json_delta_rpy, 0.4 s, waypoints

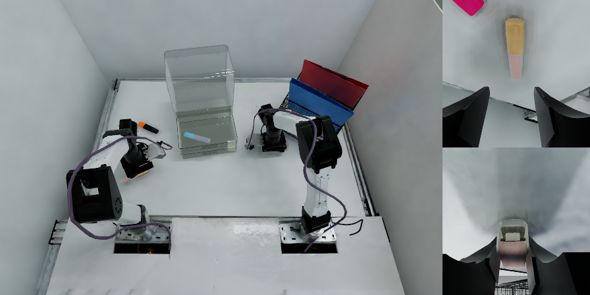R 357 -246 12, 2 -15 -99, 99 10 1, 26. L 219 375 75, 8 7 -99, -88 -47 -10, 53. Camera -166 17 965, 48 0 -88, 0 -100 0

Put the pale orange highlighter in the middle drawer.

{"right": {"rotation": {"roll": 0.0, "pitch": 0.0, "yaw": -0.1}, "grip": 0.17}, "left": {"position": {"x": 0.5, "y": 4.3, "z": -61.6}, "rotation": {"roll": 0.3, "pitch": 0.4, "yaw": 1.0}, "grip": 0.60}}
